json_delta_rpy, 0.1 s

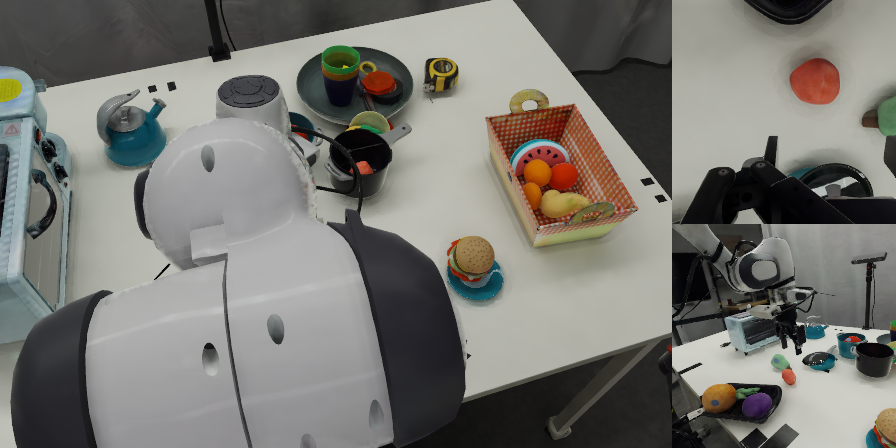R 553 -56 117, 1 -1 -100, 17 99 -1, 79. Camera 38 -3 926, 55 -16 -82, -28 -96 0

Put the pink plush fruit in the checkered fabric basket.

{"arm": {"position": {"x": -3.4, "y": 1.0, "z": -0.3}, "rotation": {"roll": 0.0, "pitch": 0.1, "yaw": -1.2}, "grip": 0.90}}
